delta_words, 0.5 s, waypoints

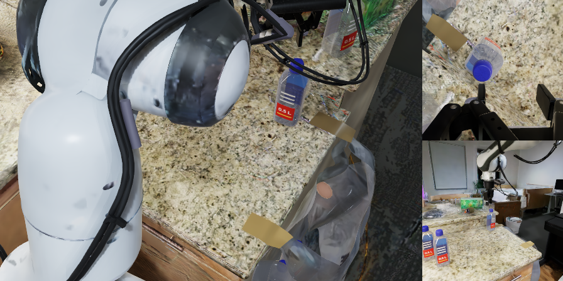R 148 639 753, 3 100 0, -99 3 -11, 62. Camera 874, 0 79 61, 100 0 0

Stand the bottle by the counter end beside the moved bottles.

R right 37 down 2 near 1 cw 2 tipleft 2 close 1
